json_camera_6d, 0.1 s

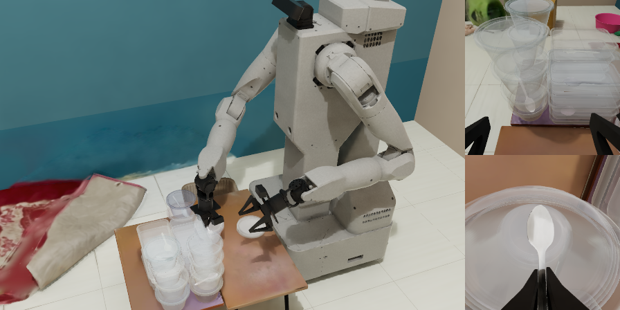R -106 275 1975, -1 83 56, -84 29 -45, 8. L 49 226 1699, -87 49 -7, -36 -52 78, 89. Camera 1408, 0 -83 -56
{"right": {"position": [-0.106, 0.275, 1.975], "rotation": [0.540, 0.472, -0.697, -0.841, 0.293, -0.454], "gripper": 0.008}, "left": {"position": [0.049, 0.226, 1.699], "rotation": [-0.344, -0.699, -0.627, -0.358, -0.520, 0.776], "gripper": 0.089}}

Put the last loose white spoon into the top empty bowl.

{"right": {"position": [-0.100, 0.278, 1.978], "rotation": [0.542, 0.469, -0.697, -0.840, 0.303, -0.450], "gripper": 0.025}, "left": {"position": [0.049, 0.225, 1.699], "rotation": [-0.343, -0.699, -0.627, -0.357, -0.521, 0.776], "gripper": 0.089}}
